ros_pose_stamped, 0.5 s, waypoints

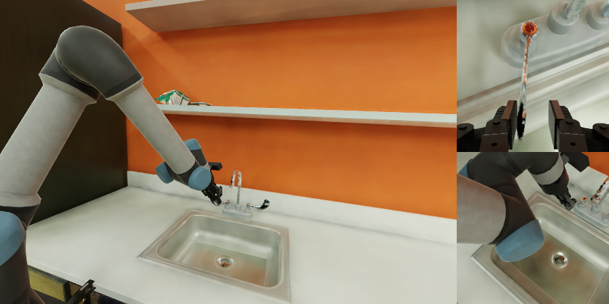R 617 -181 95, 35 -29 -89, -36 -92 16, 26. Camera -128 -468 456, 94 30 -17, 31 -95 5
pose: {position: {x: 0.6169, y: -0.1815, z: 0.0952}, orientation: {x: 0.959, y: -0.166, z: 0.200, w: 0.116}}
gripper: {position: 0.0258}

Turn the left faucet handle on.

pose: {position: {x: 0.6130, y: -0.1896, z: 0.0952}, orientation: {x: 0.965, y: -0.122, z: 0.196, w: 0.125}}
